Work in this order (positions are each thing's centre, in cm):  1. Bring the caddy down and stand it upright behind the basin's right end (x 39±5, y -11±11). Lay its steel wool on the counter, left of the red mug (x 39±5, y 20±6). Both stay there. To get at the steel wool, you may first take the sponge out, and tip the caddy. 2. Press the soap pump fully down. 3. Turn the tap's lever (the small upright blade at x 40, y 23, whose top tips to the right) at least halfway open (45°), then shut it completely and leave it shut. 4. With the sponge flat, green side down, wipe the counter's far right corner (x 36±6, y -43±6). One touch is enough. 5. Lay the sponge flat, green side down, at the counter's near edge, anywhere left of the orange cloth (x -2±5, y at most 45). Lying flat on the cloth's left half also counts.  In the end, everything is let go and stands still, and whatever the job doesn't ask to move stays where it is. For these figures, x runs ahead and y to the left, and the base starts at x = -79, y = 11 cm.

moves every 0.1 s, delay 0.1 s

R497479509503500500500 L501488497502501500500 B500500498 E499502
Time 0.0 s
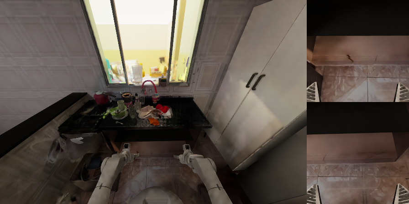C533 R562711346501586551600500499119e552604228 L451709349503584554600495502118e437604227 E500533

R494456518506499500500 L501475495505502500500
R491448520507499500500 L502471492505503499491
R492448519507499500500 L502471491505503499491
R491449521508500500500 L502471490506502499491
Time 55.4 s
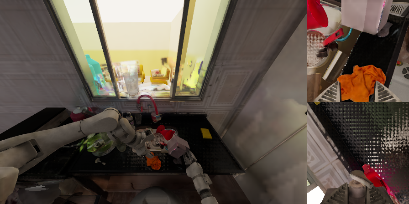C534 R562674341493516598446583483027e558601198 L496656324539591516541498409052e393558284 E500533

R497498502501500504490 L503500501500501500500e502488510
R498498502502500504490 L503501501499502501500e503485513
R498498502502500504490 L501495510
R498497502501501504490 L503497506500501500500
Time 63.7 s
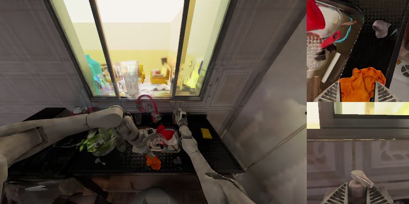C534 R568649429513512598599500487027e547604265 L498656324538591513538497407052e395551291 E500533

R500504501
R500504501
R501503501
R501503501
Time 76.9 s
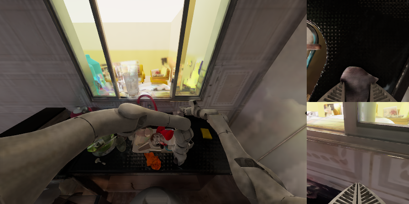C534 R567637427466542584593500538000e576601273 L545686321509600503545498411034e479548310 E500533

L500500499500499500495
L500500499499499500495
L500500499499500500495
L500500499500500500495
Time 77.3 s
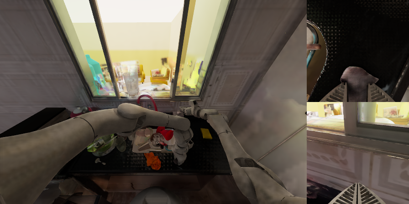C534 R567637427466542584593500538000e576601273 L545686321509600503546498411029e478549310 E500533

L500500499500500500495
L500500499500500500495
L500500499500500500495
L500500499500500500495
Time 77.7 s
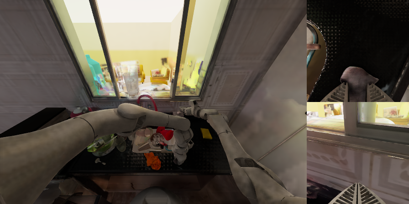C534 R567637427466542584593500538000e576601273 L545686321509600503545498411026e478549310 E500533

L500500500500500500509
hold
hold
hold
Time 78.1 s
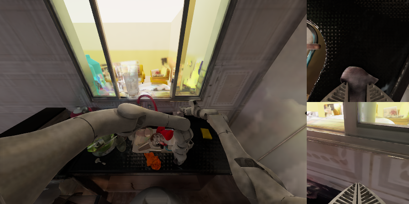C534 R567637427466542584593500538000e576601273 L545686321509600503545498411026e478548310 E500533

hold
L500493500
L500485500
L491476507503497498500
L482472513505494495500
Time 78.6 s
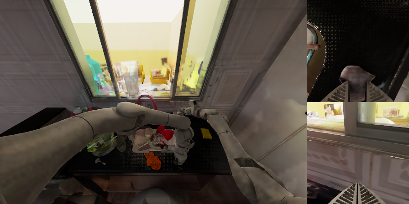C534 R567637427466542584593500538000e576601273 L544681320510599504547499412025e471547313 E500533

L471473520507491492500
L465474524509489490500
L500500500500500500500
L500500500500500500500
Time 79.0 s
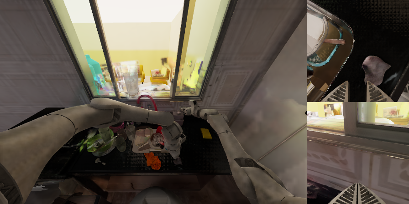C534 R566637427466542584592500538000e576601273 L536675325517598511555500416025e452546318 E500533

L498493502503499498500
L494496504
L500499502
hold
